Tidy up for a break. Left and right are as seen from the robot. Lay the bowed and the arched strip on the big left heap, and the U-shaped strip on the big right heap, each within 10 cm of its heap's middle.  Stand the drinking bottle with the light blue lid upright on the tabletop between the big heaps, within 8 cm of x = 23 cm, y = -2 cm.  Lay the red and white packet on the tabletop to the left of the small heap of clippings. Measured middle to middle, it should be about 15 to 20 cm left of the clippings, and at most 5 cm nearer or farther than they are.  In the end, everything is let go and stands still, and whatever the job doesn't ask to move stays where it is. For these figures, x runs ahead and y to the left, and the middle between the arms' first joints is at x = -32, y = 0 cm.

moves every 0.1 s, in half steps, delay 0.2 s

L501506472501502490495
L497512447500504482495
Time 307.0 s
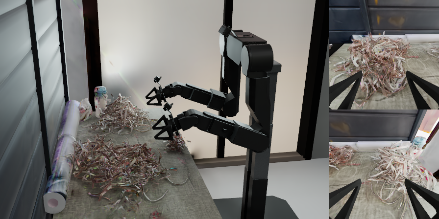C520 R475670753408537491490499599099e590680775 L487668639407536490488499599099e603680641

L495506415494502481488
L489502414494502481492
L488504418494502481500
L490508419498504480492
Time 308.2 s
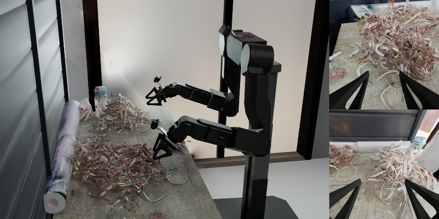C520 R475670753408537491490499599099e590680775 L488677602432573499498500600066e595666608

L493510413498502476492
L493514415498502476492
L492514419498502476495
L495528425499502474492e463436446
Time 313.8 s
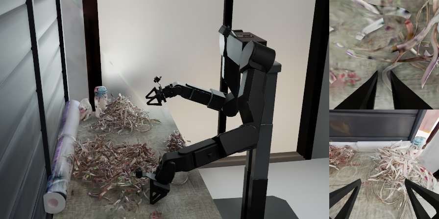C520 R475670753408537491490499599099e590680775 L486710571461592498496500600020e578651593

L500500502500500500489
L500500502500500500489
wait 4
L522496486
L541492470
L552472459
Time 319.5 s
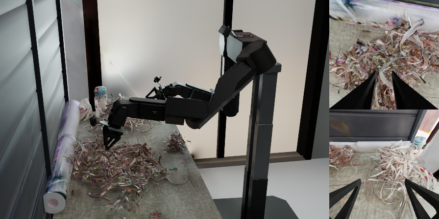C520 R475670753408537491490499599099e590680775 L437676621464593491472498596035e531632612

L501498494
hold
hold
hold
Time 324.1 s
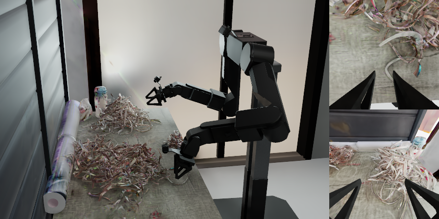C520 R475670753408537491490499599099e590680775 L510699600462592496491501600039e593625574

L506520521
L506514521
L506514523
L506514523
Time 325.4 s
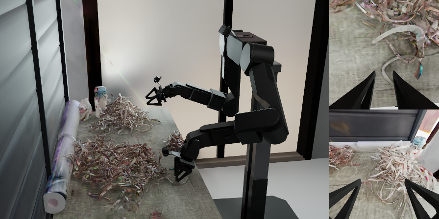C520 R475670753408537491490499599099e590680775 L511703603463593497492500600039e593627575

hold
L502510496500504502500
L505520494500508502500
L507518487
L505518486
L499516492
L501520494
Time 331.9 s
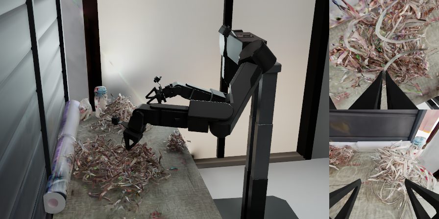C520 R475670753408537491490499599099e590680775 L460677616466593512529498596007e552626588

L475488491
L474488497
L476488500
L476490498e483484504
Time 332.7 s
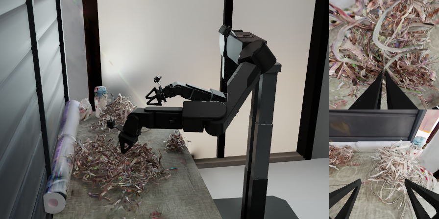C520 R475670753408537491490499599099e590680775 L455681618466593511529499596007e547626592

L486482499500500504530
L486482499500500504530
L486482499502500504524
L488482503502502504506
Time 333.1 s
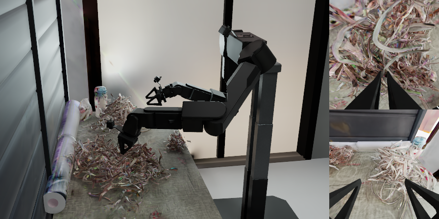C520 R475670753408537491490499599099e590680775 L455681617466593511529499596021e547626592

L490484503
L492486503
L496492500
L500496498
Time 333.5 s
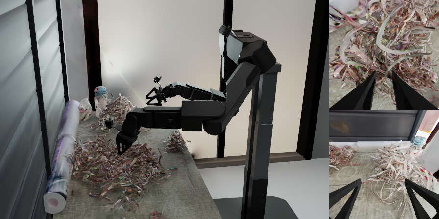C520 R475670753408537491490499599099e590680775 L454680617465593511529499596035e546626592

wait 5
R494502523501498494500 L504470496
R487504547501496488500 L511440495
R483498553505500492500 L505444490
R478498558505502492500 L518448478
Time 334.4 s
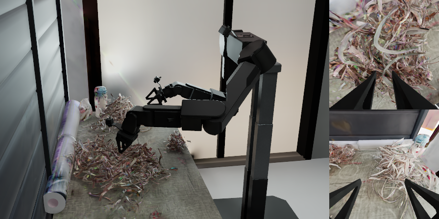C520 R475671754409541488487501599099e589680777 L455677618467593512531498595035e546625591

R480506554503498486500 L539454472
R477506572506498484500 L552448463
R480498558505500492500 L537472472
R481502552503500492500 L545488476
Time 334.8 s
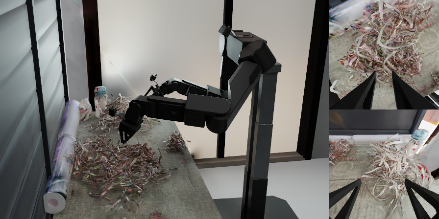C520 R472672764414549487485500599099e585677785 L459665615465593512531499595035e551621587

R483510553501498486500 L559494476e552478465
R476506576506500484500 L572486459e567466456
R480498562505500490500 L551494457494496497500
R480502556503500490500 L540500478
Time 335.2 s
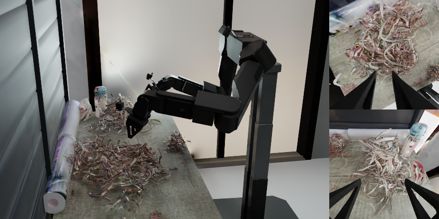C520 R469673773418556485482500598099e581674793 L467659611463592514531498595035e558617581

R480508560502496484500 L541506492
R476508576504498482500 L548502479
R471502590506500482500 L531500473e530476483
R472512580504498478500 L515504487e511480491
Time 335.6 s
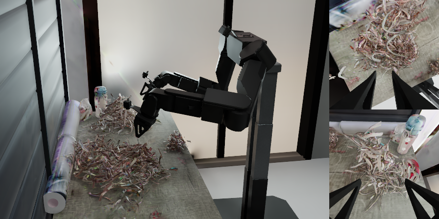C520 R466674784425564484479500598099e576669802 L474656607464592513531499595035e566613576

R472516574504500478500 L508510497
R468520573503500486500
R467530565501498490500 L501498494
R472536561501500488500 L501500494
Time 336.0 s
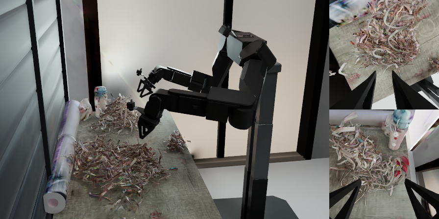C520 R461675798433573485477500597099e568661812 L477657605465593512530499595035e569610574

R469538551501502492500 L501500494
R468538537 L501500494
R475540528 L501500494e500482496
R481536524 Le498482496
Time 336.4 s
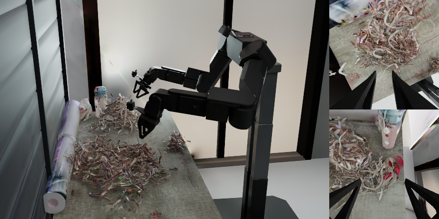C520 R455681808436575484476500597099e563656816 L477657605465593512530499595035e569610574

R486522521 L503500494
R488514519
R488514517 L500504502
R488514515
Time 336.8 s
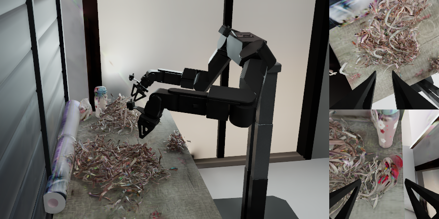C520 R451687811437576484476501597099e559654816 L477656605464593512530499596035e569608574

R491512513 L502504502
R491510513 L502504502
R491510513
R491510513 Le498486498
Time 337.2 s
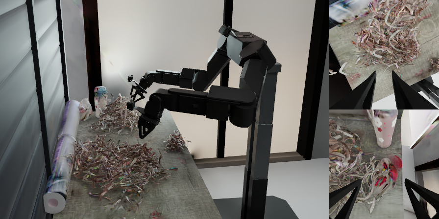C520 R449689812437576484476501597099e557653816 L477657605465593512529499596035e569608574

R493506509 Le498486498
R497502508 L500494496
R497498506 L498494498
R497498506 L498496500
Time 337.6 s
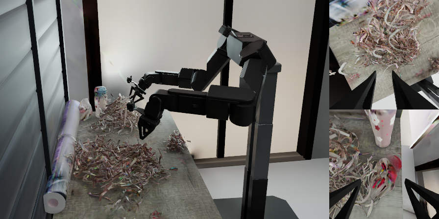C520 R448691813438576484476501597099e555653816 L477657605465593512530499596035e568607574

R497498506
R499498506 L498496500
R500498504
hold
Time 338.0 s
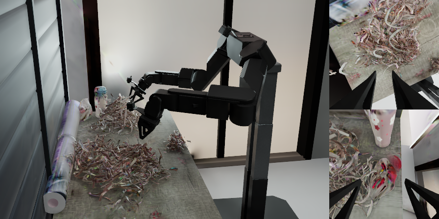C520 R448691814438577484476501597099e555653816 L477657605465593512529499596035e568606574

hold
hold
hold
hold
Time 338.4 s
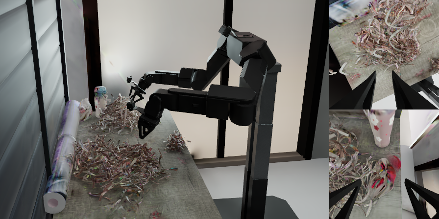C520 R448691814438577484476500597099e555652816 L477657605465593512530499596035e568606574

R496514502500502500500
R494530503498504500500
R496544500
R498548498
R497550492
R493550485
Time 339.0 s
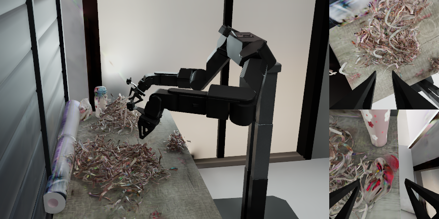C520 R446695817436576486478499598099e554652816 L477657605465593512530499596035e568606574

R497534486
R499530490
R497528494
R499530494
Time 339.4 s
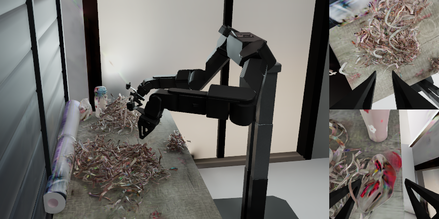C520 R445702816437576486478500598099e551652815 L477657605465593512530499596035e568606574

R501522490
R503524490
R503528490
R505534492
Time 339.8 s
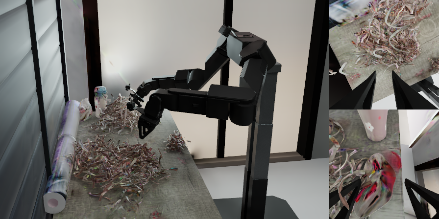C520 R444704817436576486479500598099e550651815 L477657605465593512530499596035e568606574

R507538493499502494500
R509538495499502494500
R513538491499500494500
R517538492499500492500
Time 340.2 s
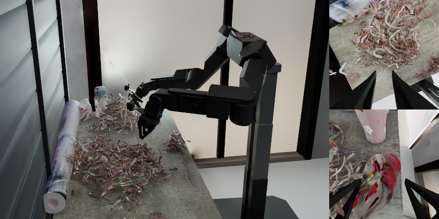C520 R442704818434574486478499598099e548650814 L477657605465593512530499596035e568606574

R517536492499500492500
R517536490499500492500
R519536490501500492500
R519534490501500492500
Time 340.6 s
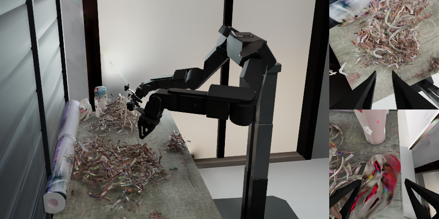C520 R441705818434574486478500598099e547649814 L477657605465593512530499596035e568606574

R519534490499500492500
R519534490499500492500
R519534490499500492500
R515524491499500492500
R513512493499500492500
R509502493499500494500
R505492494
R507486489
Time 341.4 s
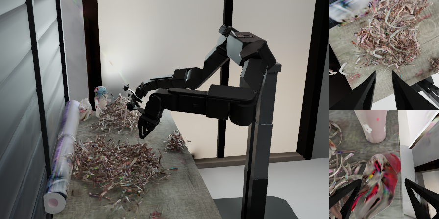C520 R442705818436576486478500598099e547649814 L477657605465593512530499596035e568606574

R510482483
R508490483
R505496488
R503500492
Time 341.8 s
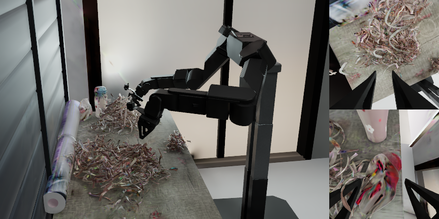C520 R443703817438577486478500598099e548650814 L477657605465593512530499596035e568606574

R503502492
R503504492
R505504494
R503504492
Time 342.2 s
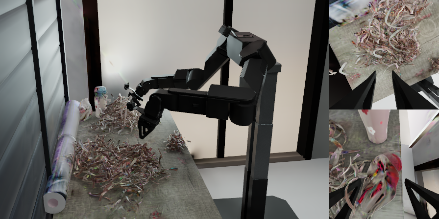C520 R443702816437577486478499598099e549650814 L477657605465593512530499596035e568606574

R501504492
R499500494
hold
hold
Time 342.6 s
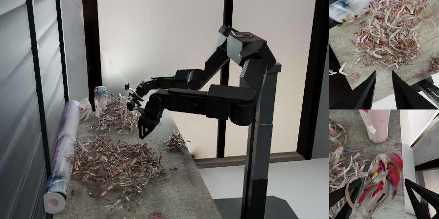C520 R444703815437577486478500598099e549651814 L477657605465593512530499596035e568606574

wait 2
R500508502
R502516500
R502524500
R504528500
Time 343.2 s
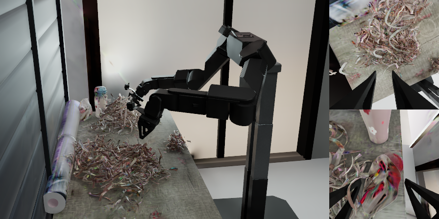C520 R443702815436576485478501598099e549651814 L477657605465593512530499596035e568606574

R504522498
R502520496
R500520498
R500520498
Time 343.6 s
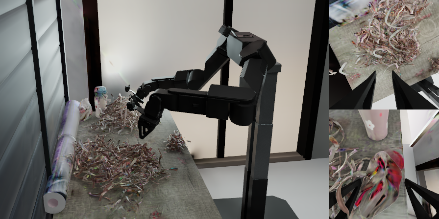C520 R444706816436576486479501598099e549651813 L477657605465593512530499596035e568606574

R498518500
R496516502
R498512502
R500510500
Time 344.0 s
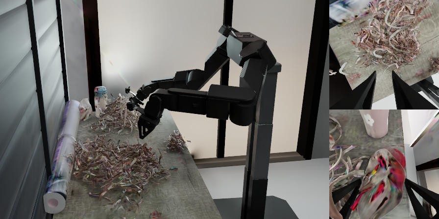C520 R444708816436576486479501598099e548651813 L477657605465593512530499596035e568606574

R498506498
R498506498
R498504498
R500504498
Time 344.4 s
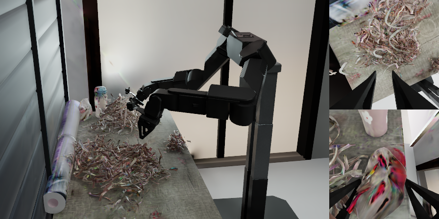C520 R444709816437576486479501598099e548651813 L477657605465593512530499596035e568606574

hold
hold
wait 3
R500500500500500500460
R498500500500500500460
